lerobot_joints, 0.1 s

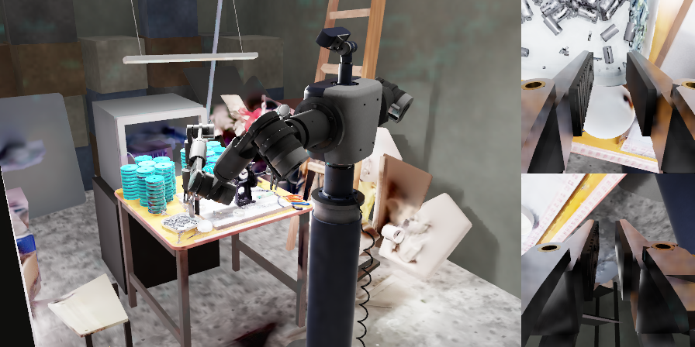R joints -65 82 80 -106 56 125 110, 354 -123 109, -20 50 -84, -93 -36 0, 12. L joints -134 -99 139 -69 -28 104 -51, 556 144 35, 0 0 -100, -1 -100 0, 23. Camera -710 1447 860, 55 -76 -34, -81 -58 0
{"right_j1.pos": -64.7, "right_j2.pos": 81.8, "right_j3.pos": 79.8, "right_j4.pos": -106.2, "right_j5.pos": 56.3, "right_j6.pos": 125.0, "right_j7.pos": 109.9, "right_grip.pos": 16, "left_j1.pos": -133.8, "left_j2.pos": -99.3, "left_j3.pos": 139.5, "left_j4.pos": -69.3, "left_j5.pos": -28.2, "left_j6.pos": 104.4, "left_j7.pos": -51.2, "left_grip.pos": 31}

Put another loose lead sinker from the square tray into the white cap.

{"right_j1.pos": -64.7, "right_j2.pos": 81.8, "right_j3.pos": 79.8, "right_j4.pos": -106.2, "right_j5.pos": 56.3, "right_j6.pos": 125.0, "right_j7.pos": 109.9, "right_grip.pos": 17, "left_j1.pos": -133.4, "left_j2.pos": -99.1, "left_j3.pos": 139.8, "left_j4.pos": -70.0, "left_j5.pos": -27.8, "left_j6.pos": 104.5, "left_j7.pos": -51.6, "left_grip.pos": 32}
